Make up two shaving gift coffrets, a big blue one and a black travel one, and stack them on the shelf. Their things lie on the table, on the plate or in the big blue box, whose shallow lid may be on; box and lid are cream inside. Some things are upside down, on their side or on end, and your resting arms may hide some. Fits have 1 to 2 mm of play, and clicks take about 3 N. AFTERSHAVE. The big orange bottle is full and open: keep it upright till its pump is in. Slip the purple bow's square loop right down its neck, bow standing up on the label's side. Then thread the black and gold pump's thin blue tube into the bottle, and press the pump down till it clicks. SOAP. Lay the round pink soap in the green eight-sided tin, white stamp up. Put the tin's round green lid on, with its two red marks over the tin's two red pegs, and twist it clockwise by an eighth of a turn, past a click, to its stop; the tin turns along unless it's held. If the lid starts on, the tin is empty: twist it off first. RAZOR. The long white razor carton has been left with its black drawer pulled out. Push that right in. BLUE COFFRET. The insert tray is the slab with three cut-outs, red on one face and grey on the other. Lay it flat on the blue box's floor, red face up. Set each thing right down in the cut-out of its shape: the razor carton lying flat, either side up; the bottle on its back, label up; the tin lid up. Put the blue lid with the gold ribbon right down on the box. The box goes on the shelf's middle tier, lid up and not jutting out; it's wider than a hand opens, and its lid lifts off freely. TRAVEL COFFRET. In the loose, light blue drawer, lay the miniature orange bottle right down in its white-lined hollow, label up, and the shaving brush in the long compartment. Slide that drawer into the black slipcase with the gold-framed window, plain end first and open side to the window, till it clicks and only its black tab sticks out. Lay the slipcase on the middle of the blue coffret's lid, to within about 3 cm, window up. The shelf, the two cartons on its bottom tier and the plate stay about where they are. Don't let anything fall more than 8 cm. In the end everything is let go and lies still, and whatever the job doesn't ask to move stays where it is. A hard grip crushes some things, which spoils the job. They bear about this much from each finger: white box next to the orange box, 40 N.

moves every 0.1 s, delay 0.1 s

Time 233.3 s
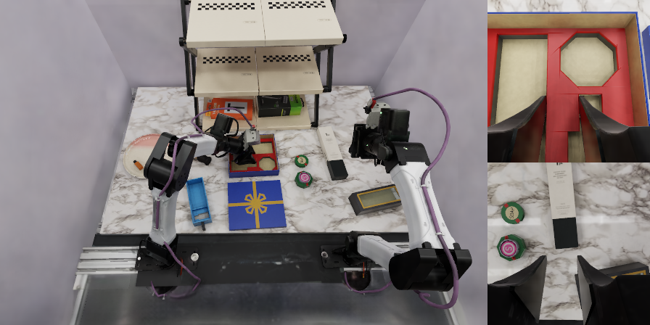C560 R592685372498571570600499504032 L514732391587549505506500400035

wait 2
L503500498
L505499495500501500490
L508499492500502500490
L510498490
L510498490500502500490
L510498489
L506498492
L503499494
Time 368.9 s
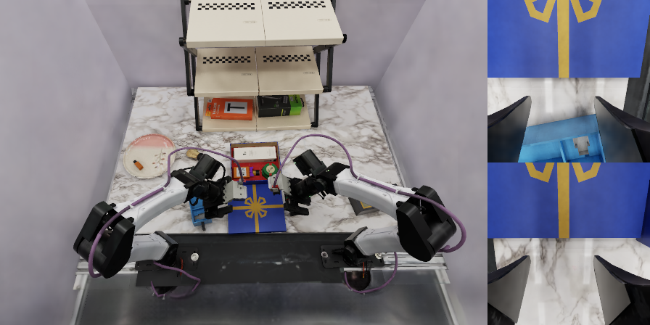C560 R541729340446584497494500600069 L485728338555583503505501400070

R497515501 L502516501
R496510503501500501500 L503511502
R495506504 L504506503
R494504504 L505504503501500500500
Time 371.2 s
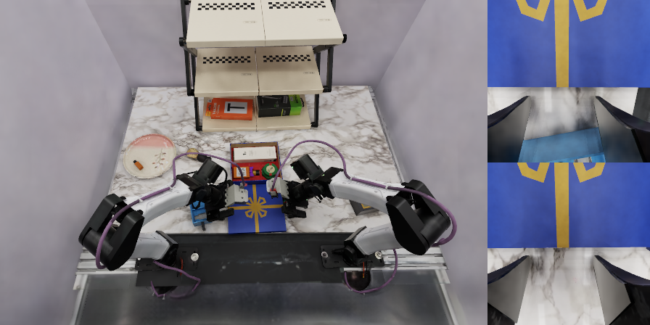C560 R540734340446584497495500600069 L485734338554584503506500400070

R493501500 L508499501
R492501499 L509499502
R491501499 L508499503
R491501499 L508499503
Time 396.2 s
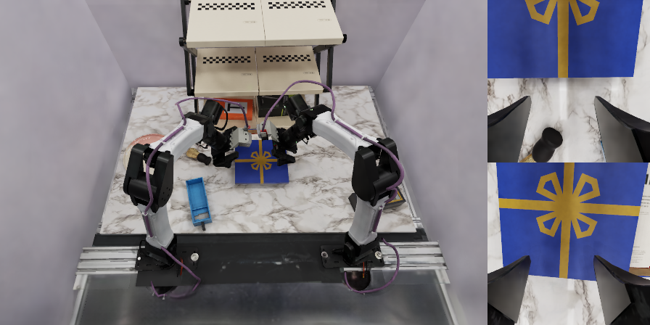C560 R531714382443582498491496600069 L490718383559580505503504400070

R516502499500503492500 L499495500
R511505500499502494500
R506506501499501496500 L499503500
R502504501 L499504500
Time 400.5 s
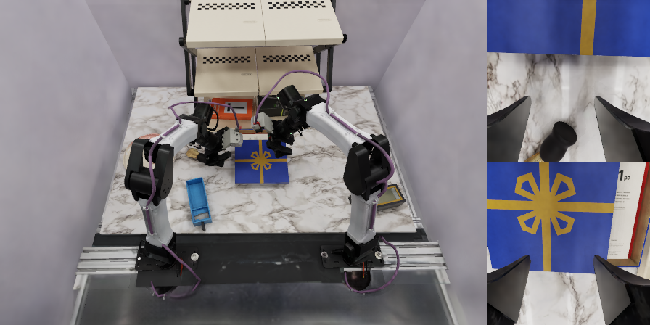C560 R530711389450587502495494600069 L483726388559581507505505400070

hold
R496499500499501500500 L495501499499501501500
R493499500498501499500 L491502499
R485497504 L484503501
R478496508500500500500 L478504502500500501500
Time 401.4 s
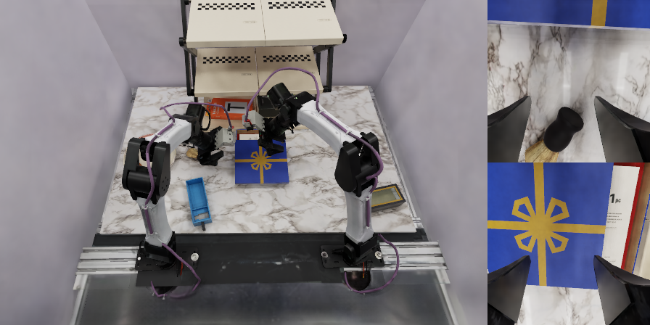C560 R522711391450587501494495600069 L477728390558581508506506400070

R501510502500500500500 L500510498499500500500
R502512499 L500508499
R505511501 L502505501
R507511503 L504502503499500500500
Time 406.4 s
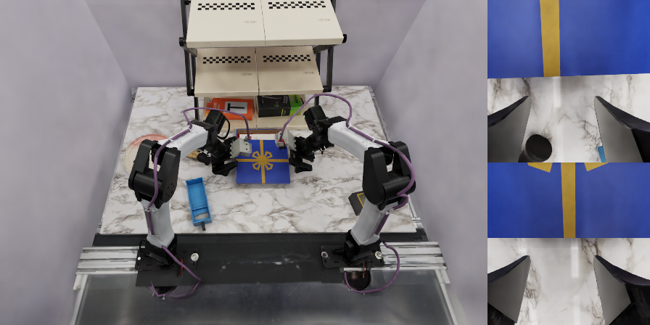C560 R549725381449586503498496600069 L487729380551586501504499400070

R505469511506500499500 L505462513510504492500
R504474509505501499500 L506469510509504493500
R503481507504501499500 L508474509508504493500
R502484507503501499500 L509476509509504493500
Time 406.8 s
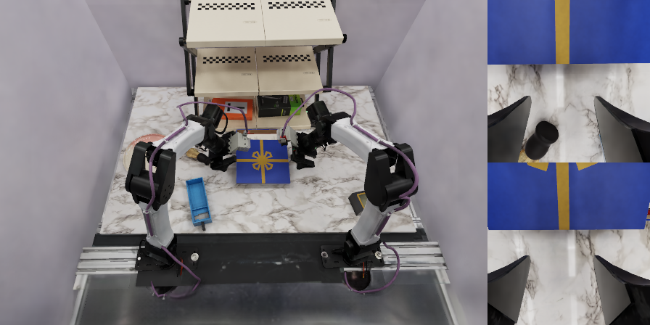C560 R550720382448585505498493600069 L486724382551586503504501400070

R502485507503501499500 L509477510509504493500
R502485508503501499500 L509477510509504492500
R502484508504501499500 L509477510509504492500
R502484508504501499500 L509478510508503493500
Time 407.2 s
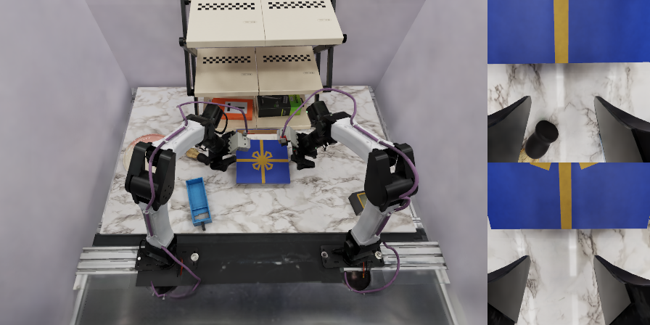C560 R550720382449586504498494600069 L486723382552585504503502400070

R501487507503501499500 L509483509507503494500
R501491504 L507491507504502495500
R501496501 L504499503501501497500
L502503500
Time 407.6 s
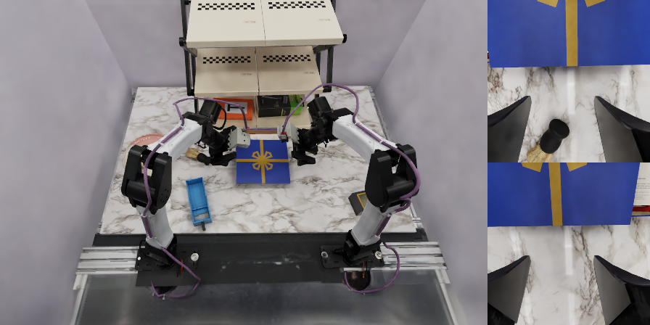C560 R550716384449586507498491600069 L488717384557582508501509400070

L500503499
L499504499
L499504498
L499504499
L499504498
L499504499
L499504499
L499504499
L499504499
L499504499
L499504499
L499504499
L499503499
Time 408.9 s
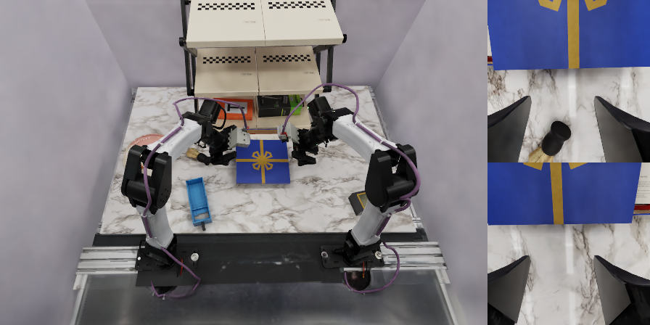C560 R551716384450586507498491600069 L488717384558581508501510400070

L499502499
hold
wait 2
R501498499500507501510 L498499500498492500493
R502495499500515502510 L496497500496483500493
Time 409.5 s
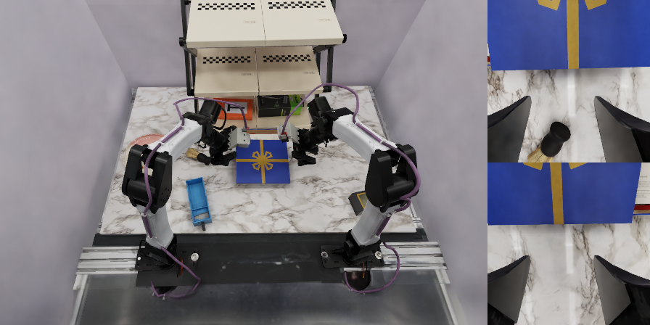C560 R551716384450586507499491600071 L488718384558581508501509400069

R505492488500526503507 L490494494494472500494
R508492476499534503500 L483490488493463501500
R506494462499545504500 L477482482493455501500
R501493457500552504500 L474474484495450501500
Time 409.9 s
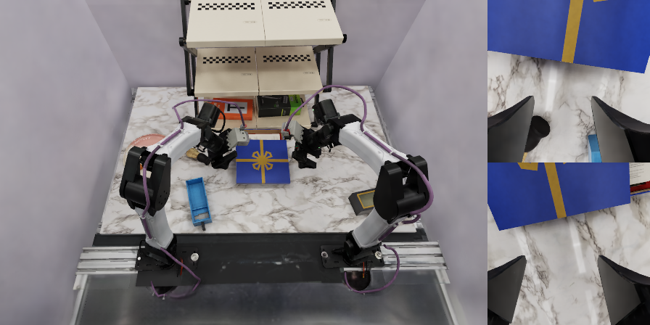C560 R553712379450585519522491597079 L485720380554584512524498403063

R490496457501555506500 L473474488496447501500
R484499462502557507500 L472481490495447501500
R476507469502558509500 L471487494494445501500
R471513472502559510500 L469491495493444501500
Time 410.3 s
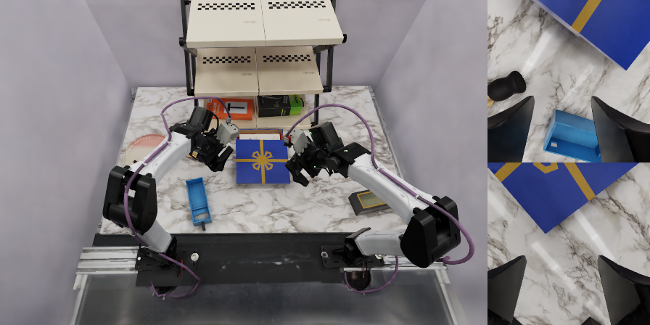C560 R549708363459581541562491578079 L478713375543586528565493424063

R465521479502557510500 L469492499494444502500
R463524485503556510500 L469492499494445502500
R461532496502552507500 L470494501493445502500
R460539502502548504500 L470495503493444502500
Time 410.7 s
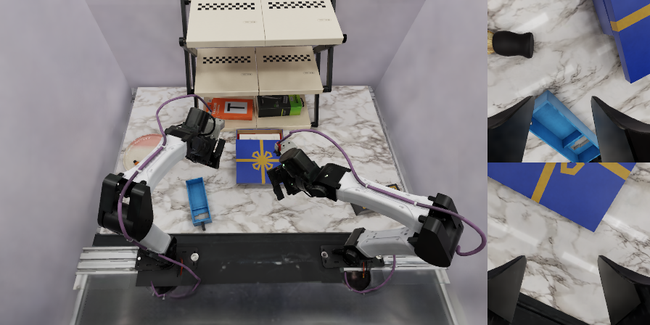C560 R535712351473580554589499546079 L471712374525589537593489465063

R460533513504540504500 L471494509494443502500
R463527518506533504500 L474494514494442503500
R475522521506524502500 L477498518493444503500
R483520522506516500500 L479502517492445504500
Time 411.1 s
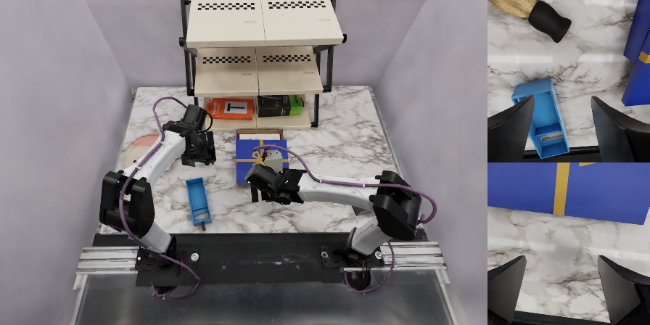C560 R522723351491581558599502513079 L465712375506593536598488515063

R493520519506510498500 L480504518492445504500
R499521516505506497500 L482504519491444505500
R503519514505504497500 L486505524493448505500
R505518513504503496500 L489506528494453505500
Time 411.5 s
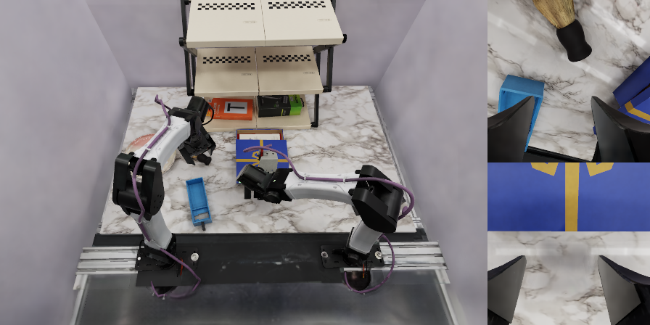C560 R518727354494580560600504505079 L462714381490597524579493561063

R508518511504503495500 L491509527497465505500
R511519508503503493500 L492510527500475504500
R512519505502502492500 L490511515501485505500
R513518504502502492500 L489511507500491505500
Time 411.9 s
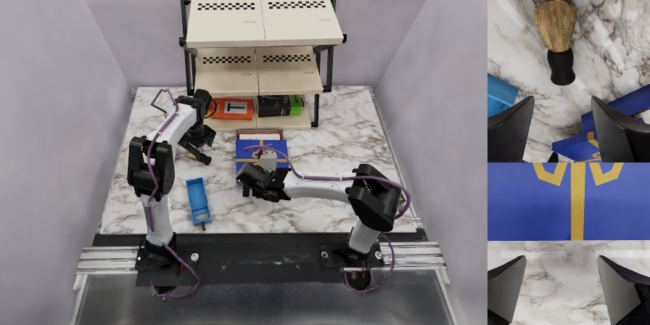C560 R516728356493579561600506504079 L462719390484598514555497583063

R513516504502502492500 L489507502501495506500
R513516504502502493500 L489506501501497506500
R513516504502502493500 L489505500501498506500
R513516504502502493500 L490505500500498506500
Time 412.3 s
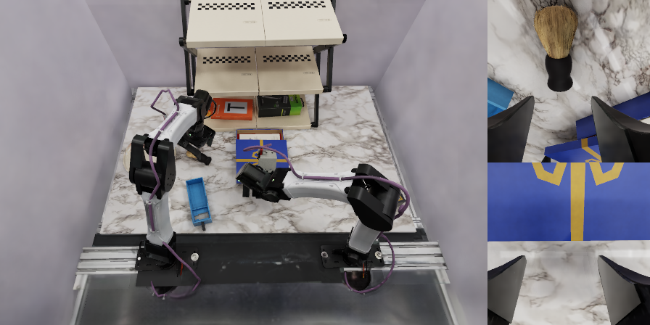C560 R516728356493579561600506503079 L462720391483598513551498586063

R512515503502501493500 L490504499500498506500
R509510502502501494500 L489504499500498506500
R504503502502500497500 L490503499500499506500
R501499502 L489503499500499506500
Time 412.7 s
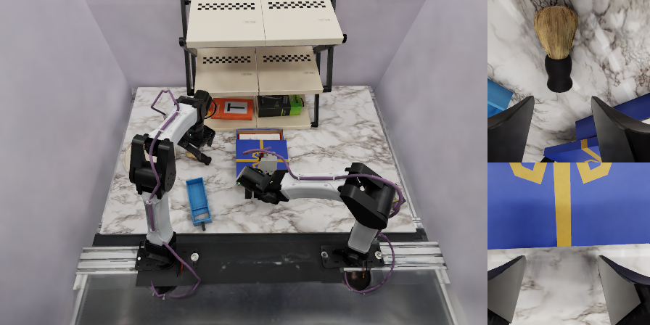C560 R520732357499579562600500502079 L462721391483598513551498586063

L491503499500499505500
L493503499500499504500
L496502499
L498501500
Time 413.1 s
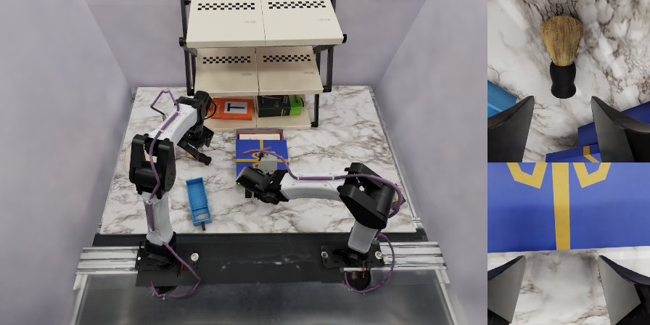C560 R520732357500578563600499501079 L460721391479597513550500587063

hold
hold
hold
R499499499
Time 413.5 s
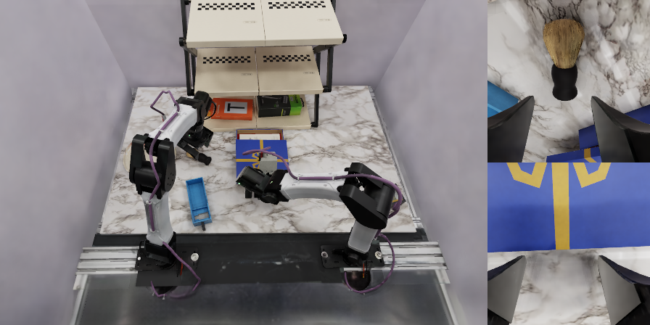C560 R520732357500578563600499502079 L459721391477597513550500587063

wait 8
R499499501
R498499503499499500500
R498499507
R497498512
R496498515
R493497518
R490497519
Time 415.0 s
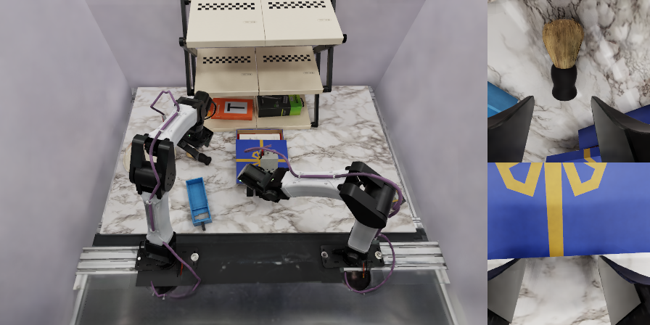C560 R521732359501578562600497502079 L459721391477597513550500587063

R490498519
R491499519
R492499519
R490499520
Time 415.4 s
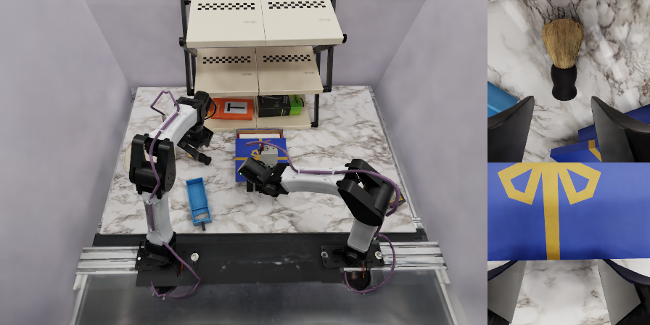C560 R521731363501578562600497502079 L459721391478597513550500587063

R490499520
R490499520
R490498521
R490498521
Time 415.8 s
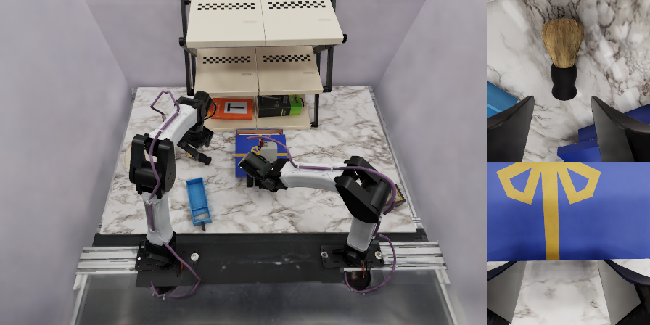C560 R521731367501579562600497502079 L459721391478597513550500587063

R490498521
R490498521
R491499521
R490499520500500503500
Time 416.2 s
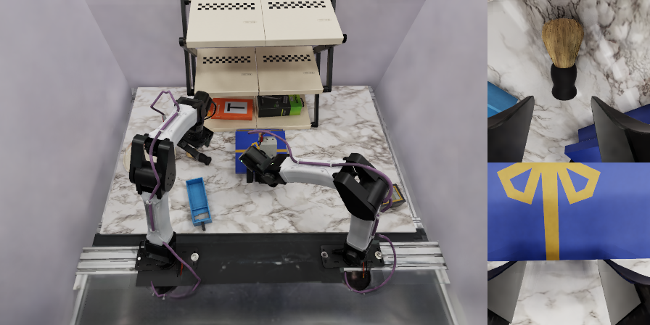C560 R521731372501579562600497502079 L459721391478597513550500587063

R491499519500500503500
R490499517
R491499515
R491499513
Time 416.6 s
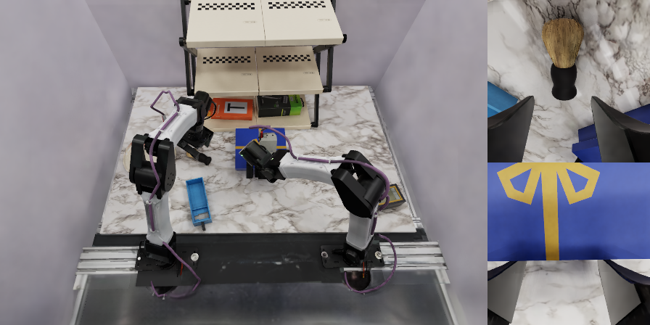C560 R521730375501579562600497501079 L459721391478597513550500587063

R491500511
R491500510
R491500509
R492500508
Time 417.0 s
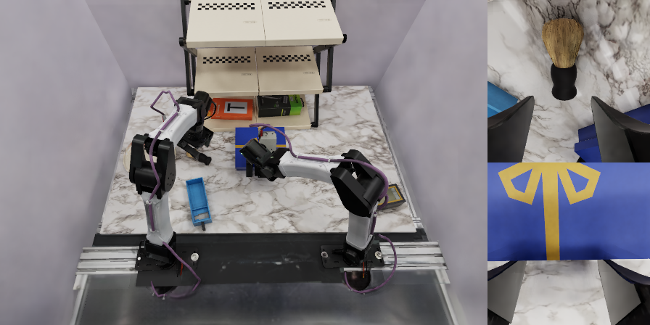C560 R521730376501579561600497502079 L459721391478597513550500587063

R492500508
R493500507
R495500504
R497500502
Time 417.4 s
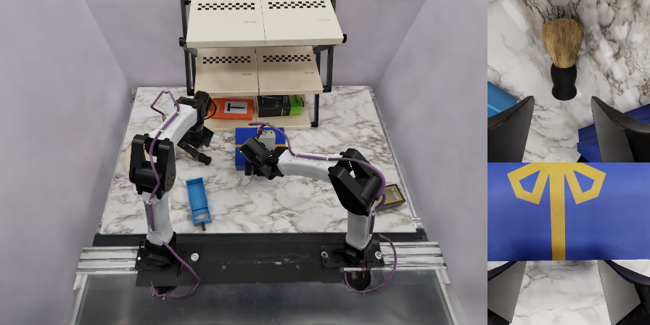C560 R519731378500579561600499502079 L459721391478597513550500587063

R498499502
R498499502
R499499502
R499499502
R499499502
R499499502
R499499502
R499499502
hold
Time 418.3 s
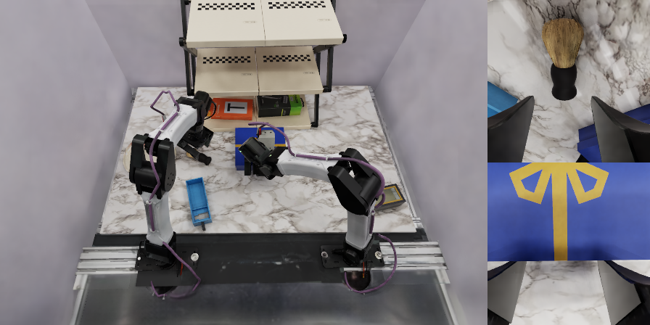C560 R519731378499579561600499502079 L459721391478597513550500587063

hold
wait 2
R500499497 L501504504502500499500
R499499494500501501500 L503508509504500498500
R503499485499501500500 L502518508503500498500
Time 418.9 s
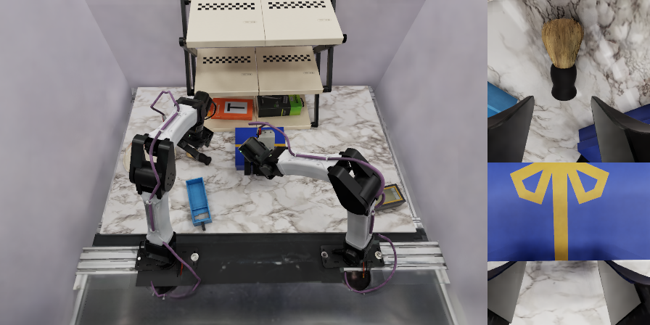C560 R519731378499579561600499502079 L459722391478597513550500587063

R506498476499500499500 L501524506
R517490470 L499526503500500499500
R529483465498500497500 L498524502
R535473468 L499515503500500500500
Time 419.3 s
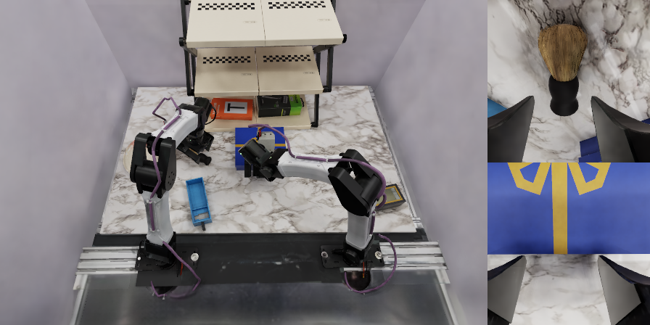C560 R520731376499579561600499503079 L459729391478597512550500587063

R536469472499502499500 L499509503
R534476475 L500503503
R533486474497501497500 L500501502
R529496478496501496500
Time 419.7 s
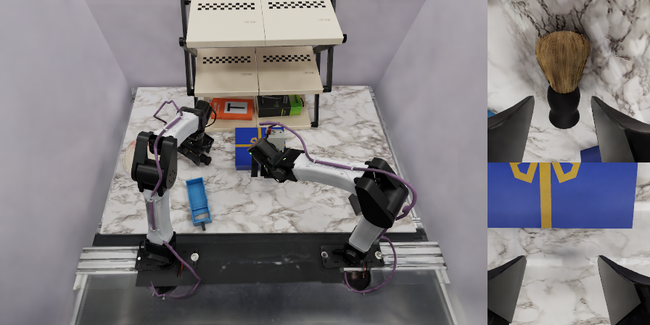C560 R524720372495577564600504504079 L459732391478597512549500587063

R525502480496501495500
R520505483496501495500
R517506484496501495500
R517506484496501496500
